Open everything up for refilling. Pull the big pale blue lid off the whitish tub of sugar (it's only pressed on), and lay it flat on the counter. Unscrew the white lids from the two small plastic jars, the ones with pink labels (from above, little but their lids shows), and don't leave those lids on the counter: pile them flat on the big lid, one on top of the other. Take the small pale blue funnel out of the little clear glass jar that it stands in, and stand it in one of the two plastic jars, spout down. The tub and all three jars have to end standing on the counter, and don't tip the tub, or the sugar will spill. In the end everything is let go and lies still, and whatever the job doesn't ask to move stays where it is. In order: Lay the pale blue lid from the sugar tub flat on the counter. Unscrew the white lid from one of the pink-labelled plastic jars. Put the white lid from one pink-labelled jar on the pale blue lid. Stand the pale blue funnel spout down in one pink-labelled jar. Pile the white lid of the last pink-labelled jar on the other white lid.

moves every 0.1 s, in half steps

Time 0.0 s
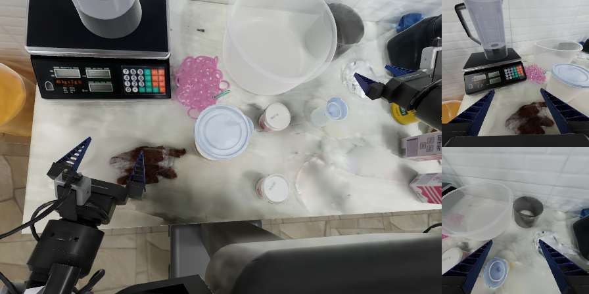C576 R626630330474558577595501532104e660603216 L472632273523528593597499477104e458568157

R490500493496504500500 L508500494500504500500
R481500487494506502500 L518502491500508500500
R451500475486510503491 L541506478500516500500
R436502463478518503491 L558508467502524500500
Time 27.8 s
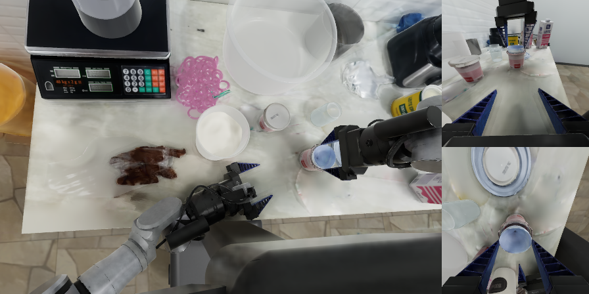C576 R605657274500600500505500400070e668570249 L567670257591517537538500407094e461615199

R500518498
R500508500
R498504498
hold
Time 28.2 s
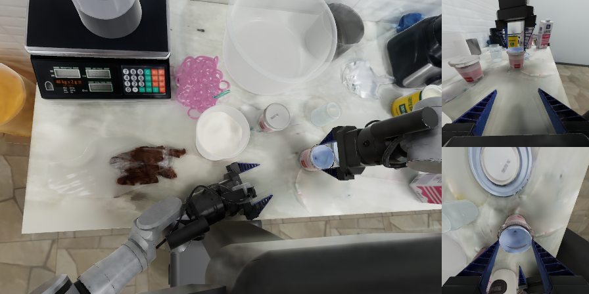C576 R605658274500600501505501400070e668572249 L567670257591517537538500407094e461615199

hold
hold
R500502498500500500514
R500500498500500500509
R500500498500500500506
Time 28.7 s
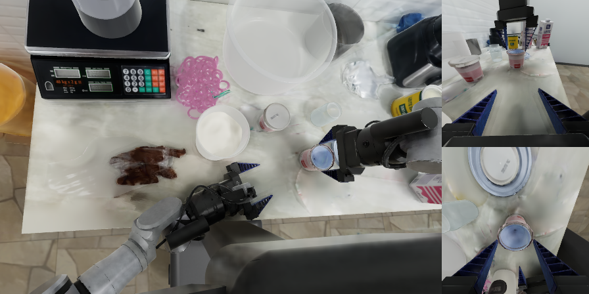C576 R605659273500600500504500400079e668572249 L567670257591517537538500407094e461615199

hold
hold
hold
R500488500
R500478500
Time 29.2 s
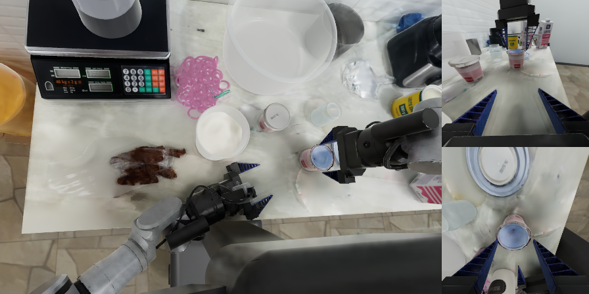C576 R605657273500600500504500400079e668572249 L567670257591517537538500407094e461615199

R493458512502506500500
R489444515502514500500
R476458529502524500500
R466478536502534500500
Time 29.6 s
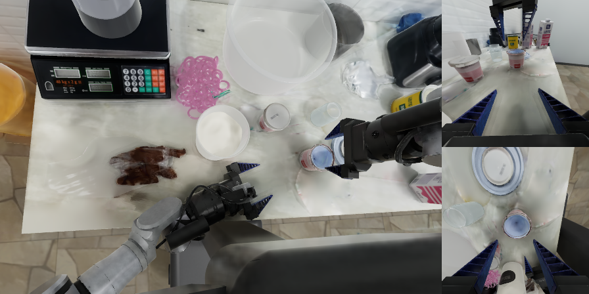C576 R602650276500600500489500401079e666570253 L567670257591517537538500407094e461615199

R452490546502548500506
R445494553502558500506
R441496555502562500507
R441498555500564500500
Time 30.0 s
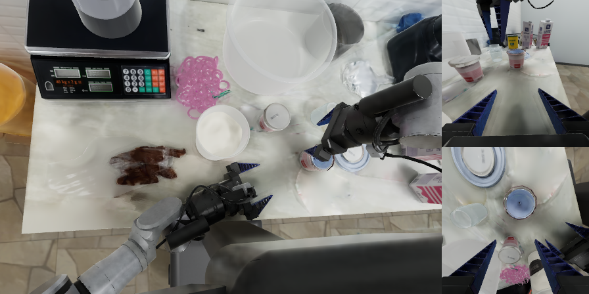C576 R590649286500600500446500416086e655578263 L567670257591517537538500407094e461615199

R439498555500562500505
R441498555500562500500
R445496551500558500505
R451496548500554500500e444494539
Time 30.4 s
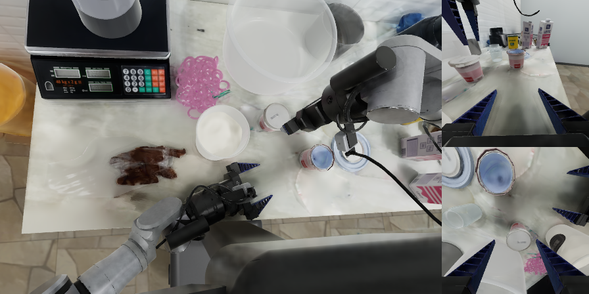C576 R578648297500600500414500449092e642583271 L567670257591517537538500407094e461615199

R460498538502542500500e454486532
R468498530502532498500
R479498519500522498500
R487498513500512500500
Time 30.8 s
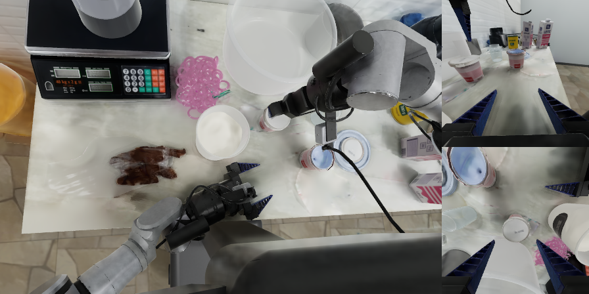C576 R572648302500600500405500468093e635582276 L567670257591517537538500407094e461615199

R496498508
R498498504
R498498504
R498498502
R498498502
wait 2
R498506500
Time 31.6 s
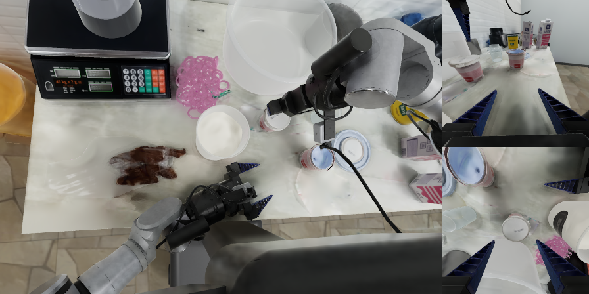C576 R572648303500600501405500470093e634583276 L567670257591517537538500407094e461615199

R498516500
R502532496
R504544494
R504542494
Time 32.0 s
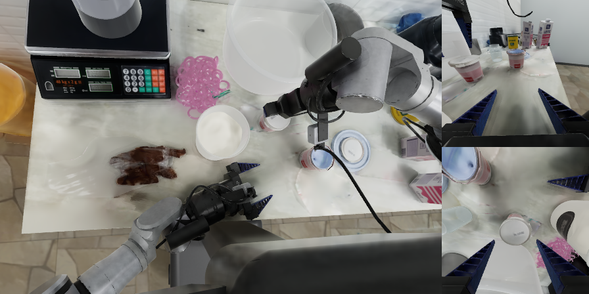C576 R572654303500600501405500470093e634585275 L567670257591517537538500407094e461615199

R502536494
R502528496
R502524494
R502514496498500498460
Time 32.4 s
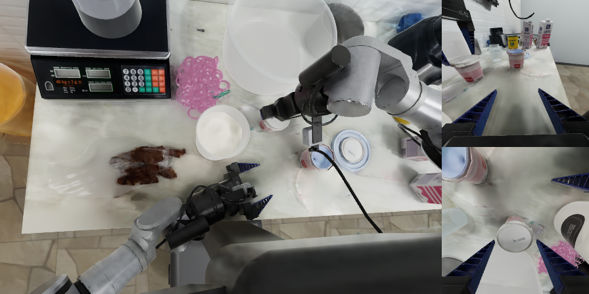C576 R571659303500600501405500470093e634587274 L567670257591517537538500407094e461615199

R502506496498500498460
R502504496500500500460
R504504496500500500460
R504504496498500500460
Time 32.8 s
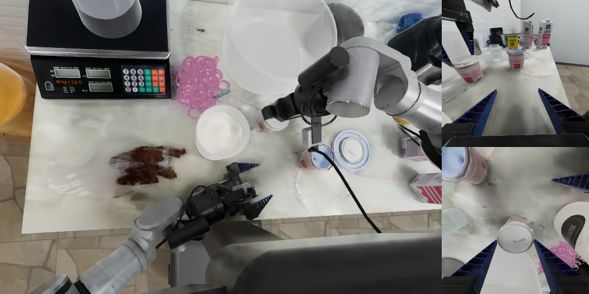C576 R571659303500600501405500470082e634587274 L567670257591517537538500407094e461615199

R504494496
R504484496
R502476502e498500500
R500476504e498500500
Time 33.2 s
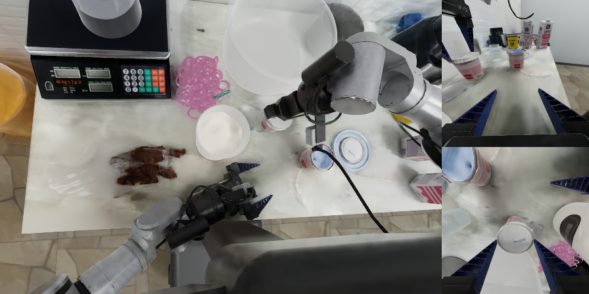C576 R572656302500600500405500470082e634587274 L567670257591517537538500407094e461615199

R498488500
hold
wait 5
R502500492500496500490
R505500484500490500490
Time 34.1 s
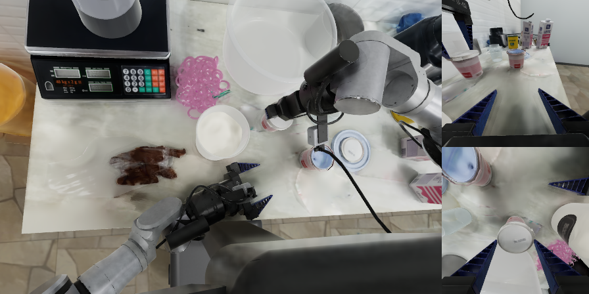C576 R572654302500600500405500468082e635586274 L567670257591517537538500407094e461615199

R510502462500474500490
R517502447500462500490
R522504425498450500490
R525502411500440498490
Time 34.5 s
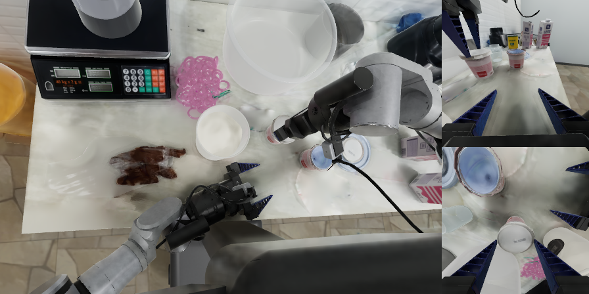C576 R576654290500600501420501440082e642585271 L567670257591517537538500407094e461615199

R525504401500438500490
R521504399498440500490
R517504407498448500490e527484487 L510500505
R510504416498456500490e518486493 L522500509
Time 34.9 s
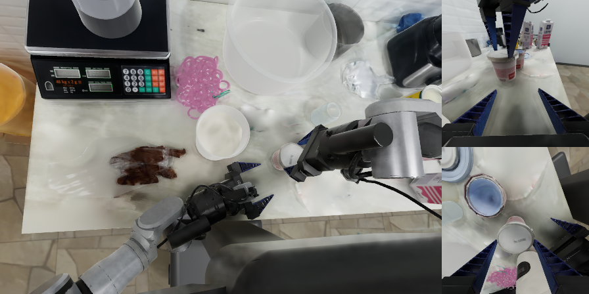C576 R580654273500600501448500415082e649583267 L568670258591517538538500408094e461615199

R509506440500468500490 L541502516
R506506454500478500490 L555506523
R503516474498490500490 L561506525
R501524488 L557506523
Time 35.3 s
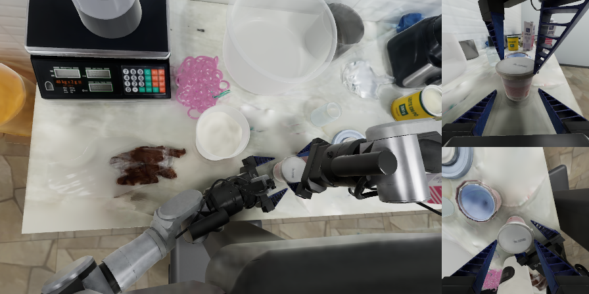C576 R581656264499600501463501407082e650583265 L580669263591516538538500408094e468620204

R500524494 L539506516
R500518494 L524506509
R500510496e498496506 L508508504500500502460
R500504496e498494506 L502506500500500502460
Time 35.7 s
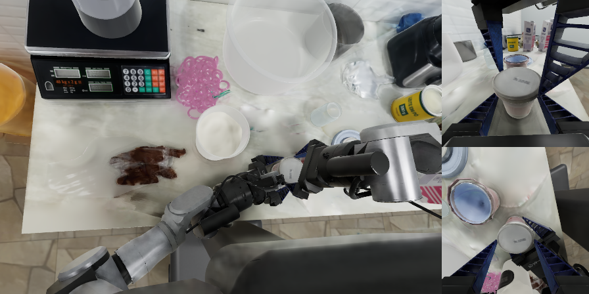C576 R581659264499600501463500407082e650584265 L585669264591516537538500408072e472622207

L498506500500500502460
R500502496 L498506500500500502460
R500502496 L498506500500500502460
R500502496 L498506502500500502460
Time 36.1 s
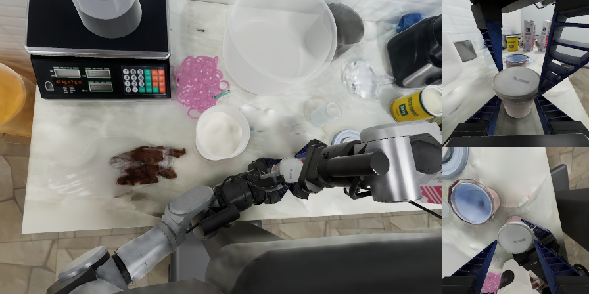C576 R581659264499600501462500407082e650583265 L585669264591517537538500407065e472622207

L498506502
L498504500
L498504500
L498504500
L498504500
L498504500
L498504500
L498504500
R500496498 L498504500
R498492500 L498504500
R498492500500492500490 L496504502
R496494502500486500490 L496506502
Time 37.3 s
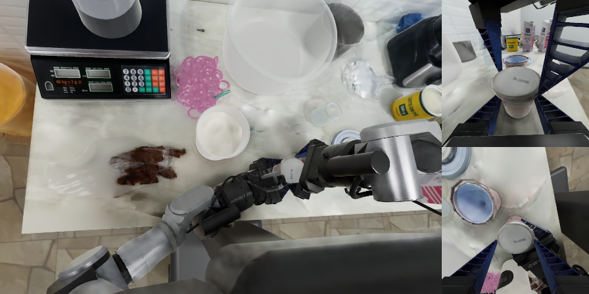C576 R581659263500600500464500407082e650583266 L585669264591516537538500407065e472622207

R496496500500470500490 L494508502
R496496500500458502490 L494510502
R496496498500444502490 L494510502
R496498498500432502490 L494510502
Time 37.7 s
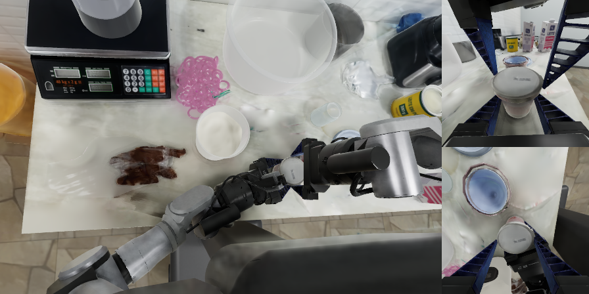C576 R581658263500600500502500400082e650580268 L585669264592516537538500407065e472622207

R496498498500430502490 L494510502
R498496498500428502490 L494510502
R498496498500426500490 L494510502
R498496496500426500490e492498508 L494510502
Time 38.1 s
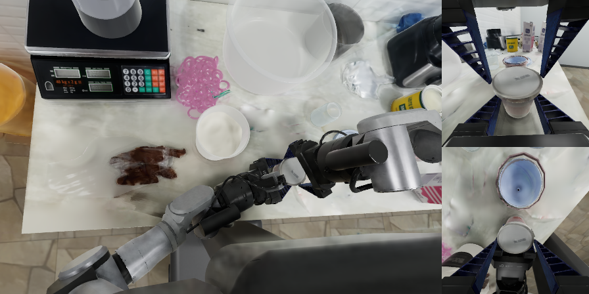C576 R581658263500600500549500413082e649576270 L586669264592516537537500407065e472622207

R498498498500434500490e494502504 L494510502
R498498498498442502490 L494510502
R500498498498452502490 L494510504
R502498498500464500490 L496504502
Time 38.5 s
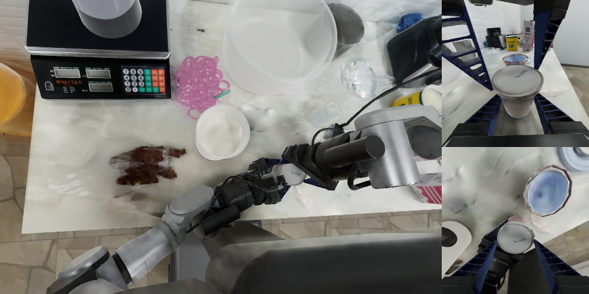C576 R581658263499600500584501446082e647575271 L585669264591517537538500407065e472622207

R502494498500472498490 L496504502
R502490498500476498490 L496504502
R500480500500484500490 L496504502
R500472502500492500490 L498504500
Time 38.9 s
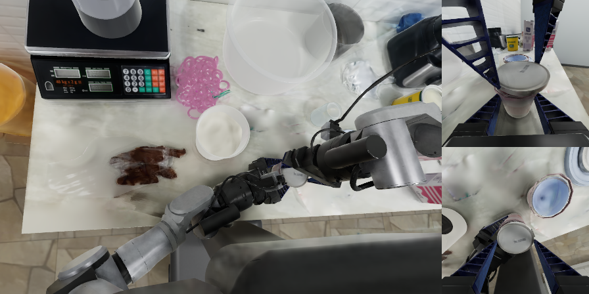C576 R581655262500600499591499459082e646573273 L585669264591517537538500407065e472622207

R500474506e504494500 L498504500
R498478506e504498498 L498504500
R498488502 L498504500
R498494504 L498504500
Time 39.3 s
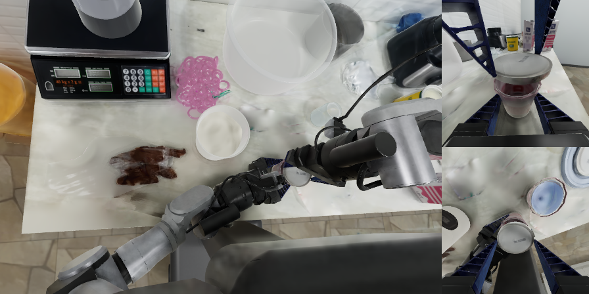C576 R581652262500600499592499460082e646572273 L585669264591517537538500407065e472622207

R500498504 L498504500
R500498504 L498504500
L498504500
L498504500
L498504500
L498504500
L498504500
L498504500
R510498503 L498504500500500500529
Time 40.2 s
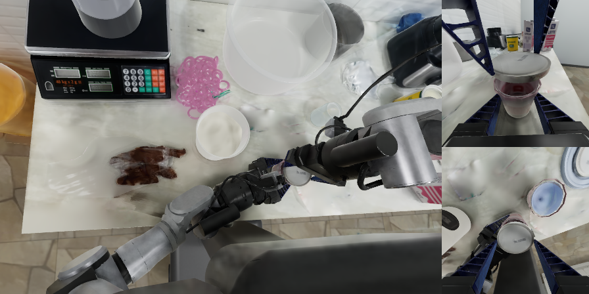C576 R582651263500600500592500460082e648571272 L585670265591517537538500407067e472622207

R522494507 L498504500500500500529
R547492512 L500500498500500500523
R567490519 L504492498500502498505
R595494527 L496490494
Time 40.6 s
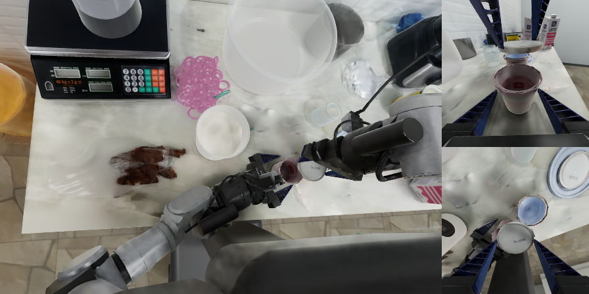C576 R593649266500600500592500461082e657565265 L584671264591518537538500407092e471622207

R612498534 L488486493
R622500538 L465482484
R622502538 L447474477
R622502538e536454424 L438460469500502500500
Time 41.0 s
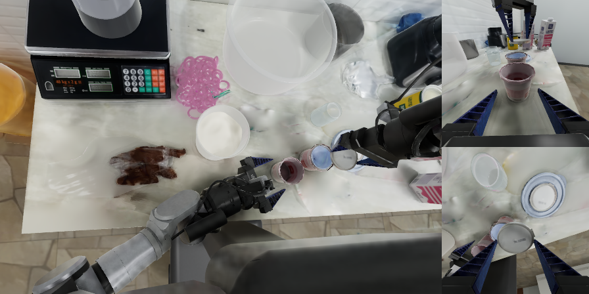C576 R615649273500600500592500462082e669553249 L577668261591518537538500407092e465619204

R622502538e523462437 L438446465500504498500
R604514533 L452446469500506498500
R589526527 L465452476500506498500
R563556513 L479466485
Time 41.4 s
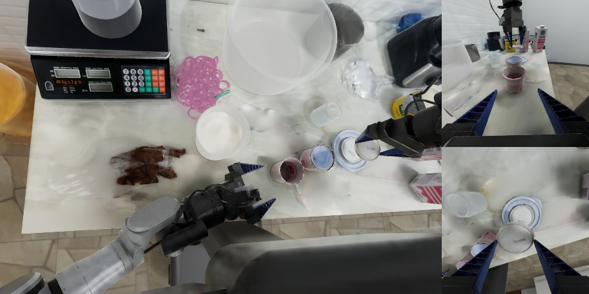C576 R639653281500600501592500461082e673549240 L565659255592518534534500406092e452609201

R548580510 L487478489
R524580499 L496486494
R514570497 L500492498
R506550496 L502494500
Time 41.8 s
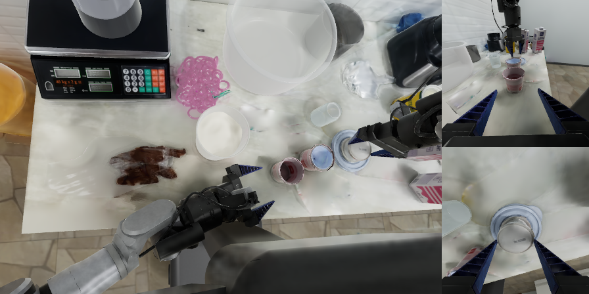C576 R643667283500600500592500460082e672556243 L564657254593518533534500406092e450607200

R502536494 L502496500
R502524496 L502496500
R500520494 L502496500
R502512498 L502496500
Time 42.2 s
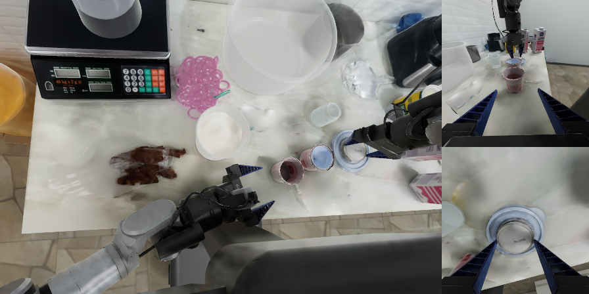C576 R644672283500600500592500460082e672559244 L564657254593518533534500406092e450607200

R500506496 L502496500
R500504496
R498504496
R498504496
R500502496
hold
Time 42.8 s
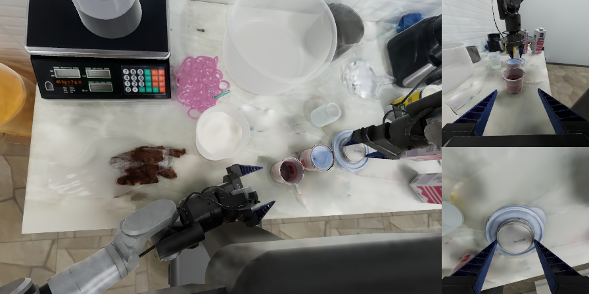C576 R644672282500600500592500460082e672559244 L564656254593517533534500406092e450607200

Re502508494
Re502508494
hold
hold
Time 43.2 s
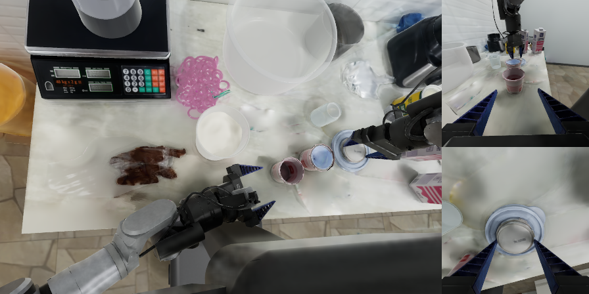C576 R644672282500600500592500460082e672560243 L564656254593517533534500406092e450607200

hold
hold
R500504500
R500506500
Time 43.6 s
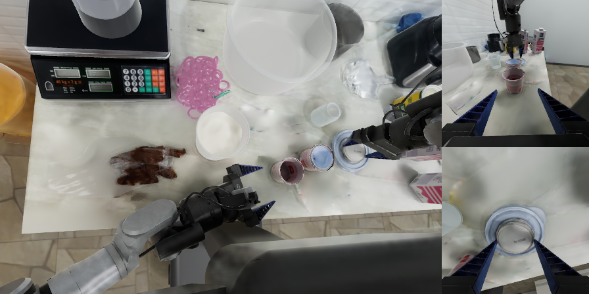C576 R644672282500600500592500460082e672561243 L564656254593517533534500406092e450607200

R500504500500500500514
R500502500500500500513
R500502498500500500510
hold
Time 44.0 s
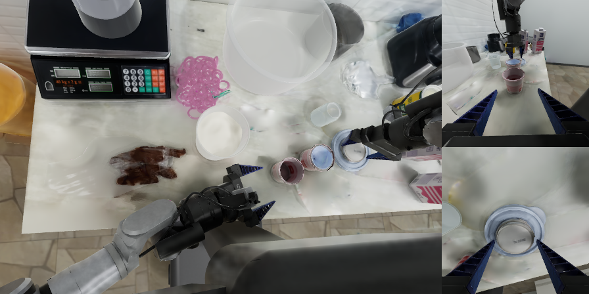C576 R644673282500600500592500460093e672561243 L564656254593517533534500406092e450607200

hold
hold
R500490502
R500480500
R500454502
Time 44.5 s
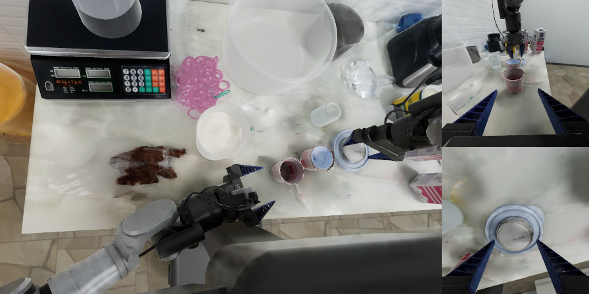C576 R644671282500600500592500460093e672560243 L564656254593517533534500406092e450607200

R498432502
R498416506502498500507
R498408504502498500507
R500420504502500500506
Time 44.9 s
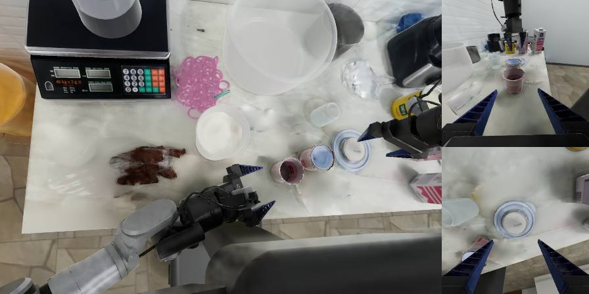C576 R644655282500600499591500460099e673549239 L564656254593517533534500406092e450607200

R500436504
R500458502
R500474504
R498488500
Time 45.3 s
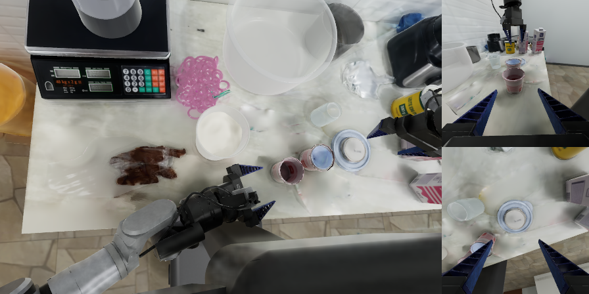C576 R644645282500600500591500459101e673543236 L564656254593517533534500406092e450607200

R498494502
hold
hold
hold
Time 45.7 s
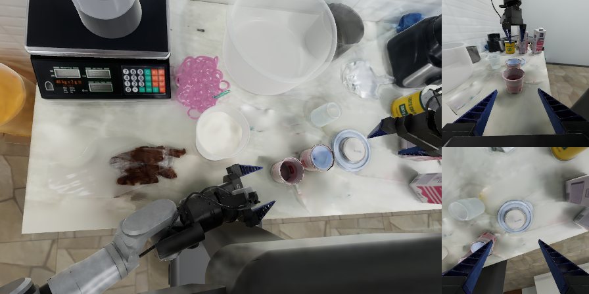C576 R644645282500600500592500460101e673543236 L564656254593517533534500406092e450607200

hold
hold
hold
hold
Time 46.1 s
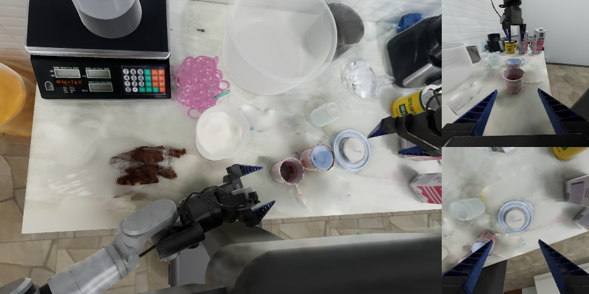C576 R644645282500600500592500460101e673543236 L564656254593517533534500406092e450607200

hold
hold
hold
hold
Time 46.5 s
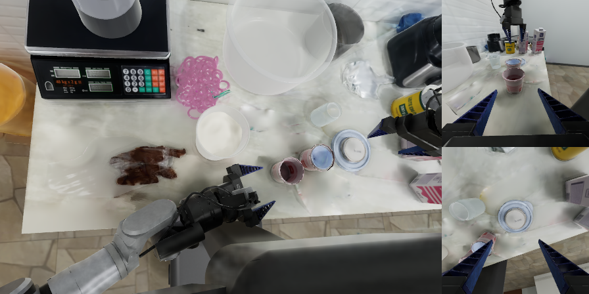C576 R644645282500600500592500460101e673543236 L564656254593517533534500406092e450607200

done
